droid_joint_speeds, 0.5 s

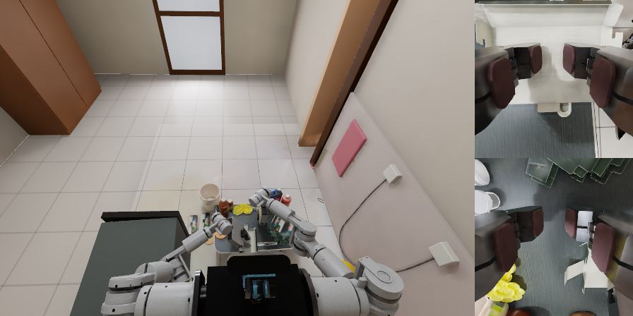R joints 153 -109 9 19 64 -71 -49, 571 -153 32, 0 -1 -100, -100 5 0, 41. L joints -107 -99 146 -72 -27 68 39, 426 -57 18, -2 -46 -89, -100 5 0, 40. Camera -86 66 1549, 65 -3 -76, -3 -100 2

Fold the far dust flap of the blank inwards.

[0.01, -0.04, -0.18, -0.06, 0.17, 0.05, 0.01, 0.59, 0.00, 0.00, 0.00, 0.00, 0.00, 0.00, 0.00, 0.60]
